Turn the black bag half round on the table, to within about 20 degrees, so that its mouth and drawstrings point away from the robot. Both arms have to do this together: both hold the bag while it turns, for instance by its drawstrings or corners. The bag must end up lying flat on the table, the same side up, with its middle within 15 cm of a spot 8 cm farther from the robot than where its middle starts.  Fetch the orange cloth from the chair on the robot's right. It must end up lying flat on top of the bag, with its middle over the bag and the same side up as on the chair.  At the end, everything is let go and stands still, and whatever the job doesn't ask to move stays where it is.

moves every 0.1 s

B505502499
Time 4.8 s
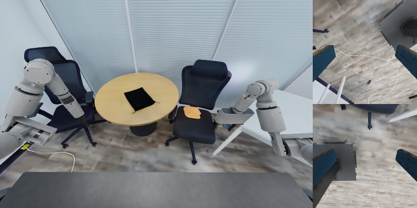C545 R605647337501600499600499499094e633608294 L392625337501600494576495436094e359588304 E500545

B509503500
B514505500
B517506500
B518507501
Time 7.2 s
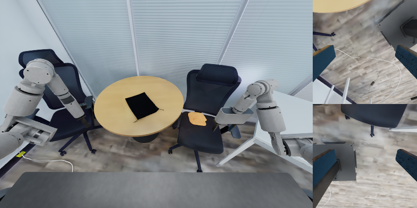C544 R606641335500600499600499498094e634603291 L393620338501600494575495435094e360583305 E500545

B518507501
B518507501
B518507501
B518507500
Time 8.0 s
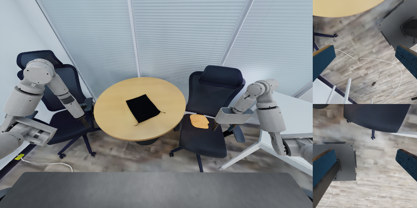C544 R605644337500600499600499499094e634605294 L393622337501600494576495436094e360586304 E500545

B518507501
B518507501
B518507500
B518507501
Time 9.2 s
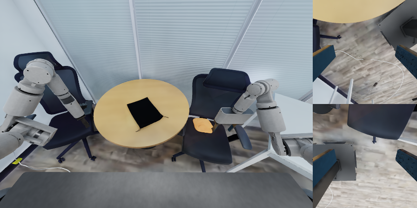C544 R607641339500600499600499499094e635602296 L394619340501600494576495435094e361583307 E500545

B518507501
B517507501
B517507501
B517507501
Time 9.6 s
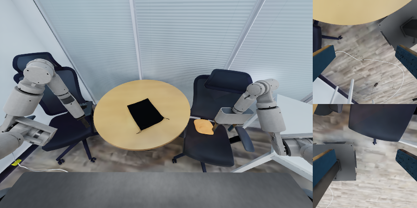C544 R604646338500600499600499499094e633607295 L392624339501600494576495435094e359588306 E500545

B518507501
B518507501
B518507501
B518507500
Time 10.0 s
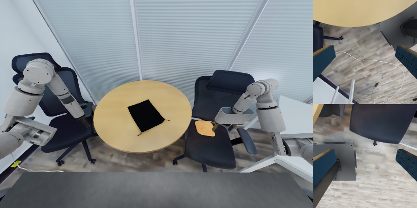C544 R602646334500600499600499499094e631608291 L390624334501600494577495436094e357588301 E500545

B518507500
B518507501
B518507501
B518507501
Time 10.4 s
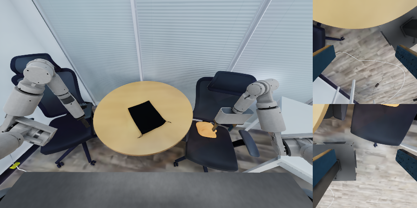C544 R605642338500600499600499498094e634604295 L392621339501600494576495435094e360584306 E500545

B518507501
B518507501
B518507501
B518507501
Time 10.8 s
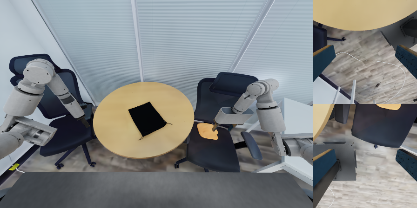C544 R605644337500600499600499499094e634605294 L393622337501600494576495436094e360586304 E500545

B518507501
B518508500
B518508500
B518507501
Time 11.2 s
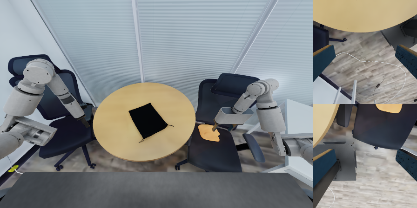C544 R605642338500600499600499499094e634603295 L392620338501600494577495436094e360584305 E500545

B518507501
B518507501
B518507501
B518507501
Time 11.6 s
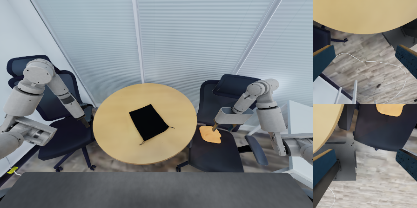C544 R606645336500600499600499499094e635606293 L393623337501600494576495435094e360586304 E500545

B518507501
B518507501
B518507501
B518507500
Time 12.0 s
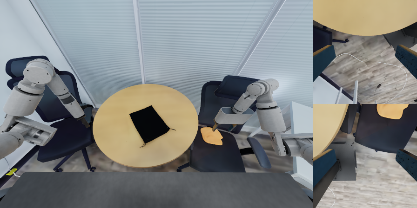C544 R607649335500600499600499499094e635610292 L394627336501600494576495436094e361591303 E500545

B518507501
B518507501
B518507501
B518507501
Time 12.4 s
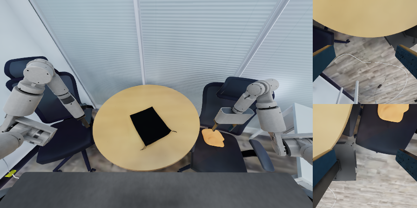C544 R610642334500600499600499499094e639603290 L397620334501600494576495435094e365583301 E500545

B518507501
B518507500
B518507500
B518507501
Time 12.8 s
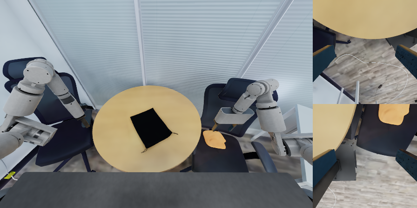C544 R608644339500600499600499499094e637605296 L395622338501600494577495436094e363586305 E500545

B517507501
B517507501
B517507501
B518507501
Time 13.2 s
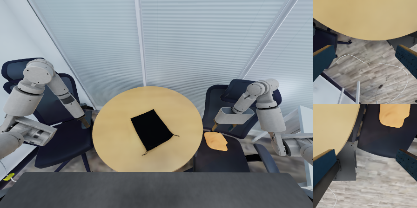C545 R605645335500600499600499498094e633606292 L392623338501600494575495435094e359587306 E500545

B518507500
B518507501
B518507501
B518507501
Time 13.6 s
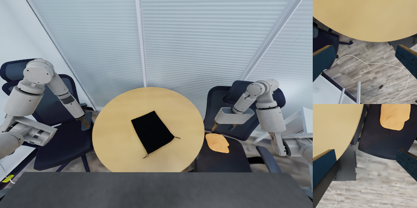C544 R605644337500600499600499498094e633605294 L392622339501600494576495435094e359585307 E500545

B518508501
B518508501
B518507500
B518507500
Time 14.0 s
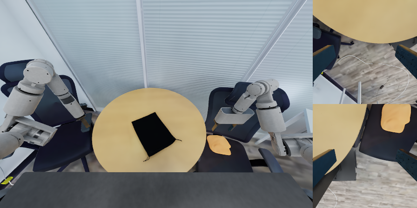C544 R609647337500600499600499499094e638608294 L396625338501600494576495435094e364589305 E500545

B518507501
B518507501
B518507501
B518507501
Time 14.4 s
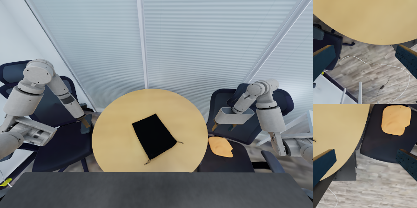C544 R606643339500600499600499499094e635604295 L394621338501600494576495436094e361584305 E500545

B513505501
B509504500
B504502500
hold
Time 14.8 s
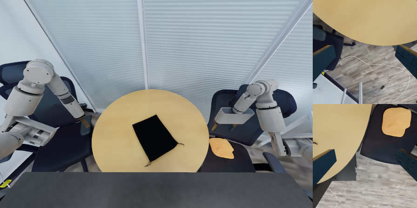C545 R606645336500600499600499498094e634606293 L393623337501600494576495435094e360587304 E500545

hold
hold
R493501500500497500500 L506502499
R487501499500495500500 L513504498
R475501499501488500500 L525507496500502500500e502494504
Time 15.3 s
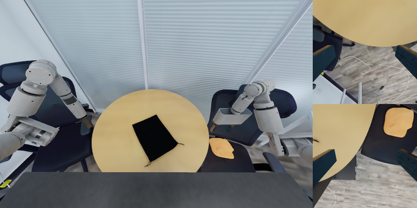C545 R602646335500600499600500504094e632607293 L398625336501600493576495435094e363588305 E500545

R465502498501481500500e496490509 L534509495499503500500e503492506
R456502498502473499483e495485512 L543511492499505499500
R453501498503467499483 L551514489499506499500
R453501498502464499480 L554515486499506499486e525501512
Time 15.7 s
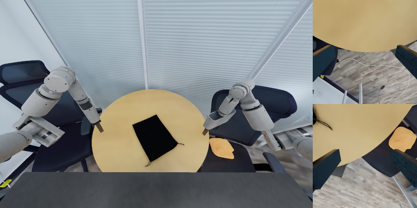C545 R584647334501600502589498546076e627603298 L417630332501600492571493430091e370588309 E500545

R454502498502464498486 L554515484499507499486e524497512
R454502499503465498492e480485516 L553514482499508499483
R454501499502465498500e479483516 L554514481499508499488
R457501499502469497500 L553515479499508499489
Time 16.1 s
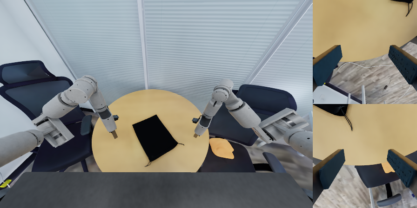C545 R565648334502600506553494584066e618598304 L439636325502600490563492423071e384590313 E500545

R458501498502473498500 L553514477499508499493
R464501498501479498500 L552514475499507499500
R469501499501485498500 L551514474499507499500
R478501499501490499500 L550514472499507499500e550522490
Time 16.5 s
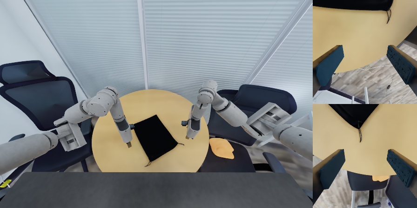C545 R550648333502600509527491596066e607596307 L461642314502599489554490417067e402595313 E500545

R485501499500494500500 L549513471499506498500e551523486
R494500500 L543511473499505498500
L538510476500504499500
L531509480500503500500
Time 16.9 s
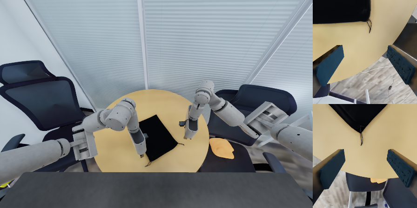C545 R548648333502600509524491597066e605596308 L478646303503599488548488413067e418601308 E500545

L525507483499503500500e527509487
L517504488e520510488
L512503491
L506502496
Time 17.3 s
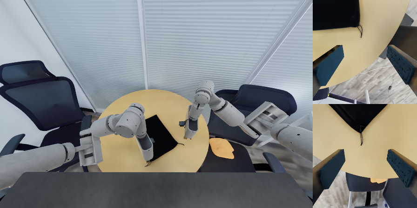C545 R548648333502600509524491597066e605596308 L484648299503599487547488412067e426603304 E500545

L502501499
hold
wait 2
R500507500e499507500 L500507500e500507500
R499514500e499514500 L500514500e500514500
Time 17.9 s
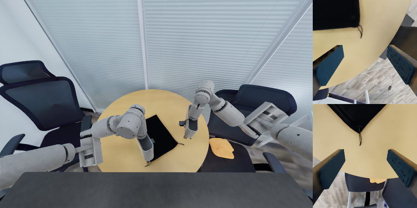C545 R548649334502600510523490597066e605597308 L485650299503599487547488413067e426605304 E500545

R500517499e499518502 L500517499e500518502
R500519500e500519502 L500518500e500520502
R500518500e500518504 L500517500e501520503
R500518500e500520504 L500518500e501521504
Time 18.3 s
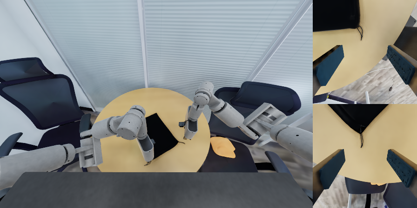C544 R546651334502600509523491597066e603598308 L483651299503599487547488413067e424605304 E500545

R500518500e500519503 L500518500e501520502
R500517500e500519504 L500517500e501520504
R500518500e500520504 L500518500e501521504
R500518500e500520503 L500518500e501521503
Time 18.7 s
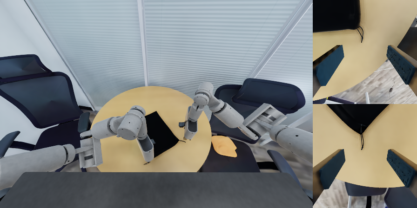C544 R549650332502600509523491597066e606597306 L487649297503599487547488413067e427604301 E500545

R501517500e500519504 L500517499e501521504
R500518500e500520505 L500518500e501521505
R500518500e500520503 L500518500e501521504
R500518500e500519502 L500518500e501520502
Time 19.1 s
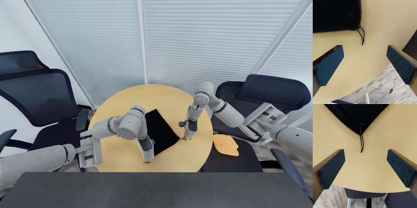C544 R550650334502600509523490597066e606597308 L487650299503599487547488413067e428604305 E500545

R500517500e500518504 L500517500e501520503
R500513500e500514504 L500512500e501515504
R500506500e500508502 L500506500e500508503
R500503500e500504502 L500503500e500505503
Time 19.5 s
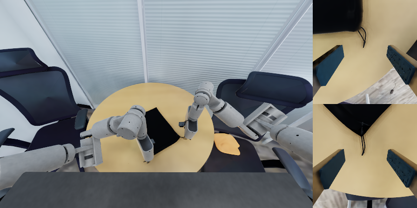C544 R543651335502600509523491597066e600598310 L480651301502599487547488412067e421606306 E500545

R501503500e500504503 L500503500e501505503
R500503500e500504503 L500503500e501505503
R500503500e500504504 L500503500e501506504
R500503500e500505504 L500503500e501506504
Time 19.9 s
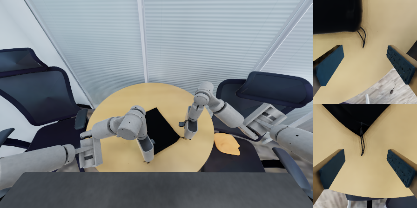C544 R543652336502600509524490597066e600599309 L480652301503599487547488413067e421606306 E500545

R500503500e500505504 L500502500e501506504
R500503500e500505505 L500502500e502506505
R500505499e500506502 L500504501e500506503
R500502500e500503502 L500503500e500504502
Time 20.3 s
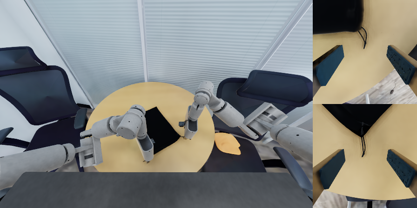C544 R551648339502600509522491597066e608596314 L488649304502599487548488413067e430603309 E500545

R500502500e500503502 L500503500e500504502
R501503500e500504502 L500503500e501505502
R500503500e500504503 L500503500e501505502
Re500503503 Le501504503
Re500502504 Le501503504
